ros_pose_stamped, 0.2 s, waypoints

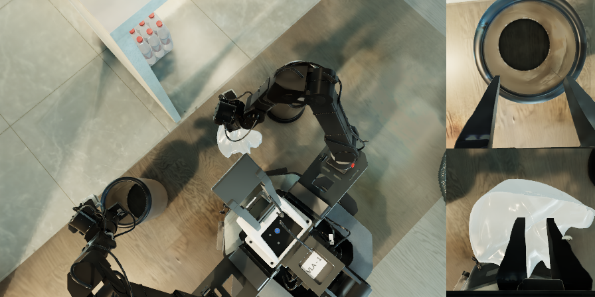R 324 -194 446, 28 -10 -95, -33 -94 0, 14. L 420 337 444, 43 -8 -90, -18 -98 0, 52. Camera 183 26 1405, 10 -11 -99, -73 -68 0
right_pose: {position: {x: 0.3240, y: -0.1941, z: 0.4457}, orientation: {x: 0.974, y: -0.166, z: 0.150, w: 0.026}}
right_gripper: {position: 0.0142}
left_pose: {position: {x: 0.4201, y: 0.3371, z: 0.4438}, orientation: {x: 0.971, y: -0.088, z: 0.223, w: 0.021}}
left_gripper: {position: 0.0516}

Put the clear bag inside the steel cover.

right_pose: {position: {x: 0.3277, y: -0.1452, z: 0.3991}, orientation: {x: 0.969, y: -0.194, z: 0.147, w: 0.031}}
right_gripper: {position: 0.0000}
left_pose: {position: {x: 0.4202, y: 0.3372, z: 0.4441}, orientation: {x: 0.972, y: -0.085, z: 0.218, w: 0.019}}
left_gripper: {position: 0.0522}
